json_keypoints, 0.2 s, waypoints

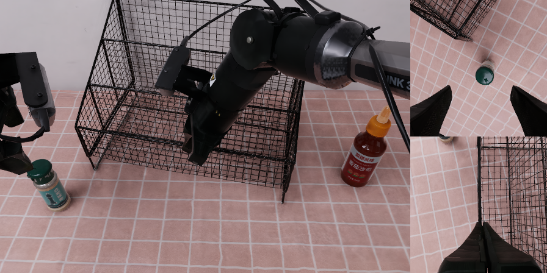R 378 41 120, 14 39 -91, 97 -23 5, 2. L 345 278 165, 20 -5 -98, -90 -40 -16, 77. Camera 26 12 510, 69 1 -73, 0 -100 -2
{"right": {"points": [361.4, -6.5, 228.9, 367.0, 43.1, 119.2, 388.5, 38.1, 120.3]}, "left": {"points": [321.4, 284.5, 282.7, 301.9, 258.7, 157.4, 389.1, 297.8, 173.2]}}

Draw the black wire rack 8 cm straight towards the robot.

{"right": {"points": [349.7, -6.5, 226.9, 356.1, 42.6, 117.2, 375.6, 38.2, 118.2]}, "left": {"points": [321.3, 284.4, 282.8, 301.7, 258.5, 157.5, 389.1, 297.8, 173.3]}}
